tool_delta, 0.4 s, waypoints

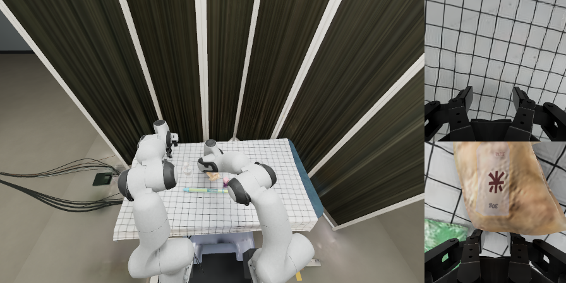R -22 1116 687, -5 99 13, -92 1 -39, 31. L -318 1008 717, 1 100 0, 18 0 -98, 54. Camera 1141, 0 77 64, 100 0 0

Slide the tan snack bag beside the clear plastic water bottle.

R522498497501501513501 L500500500500500500500
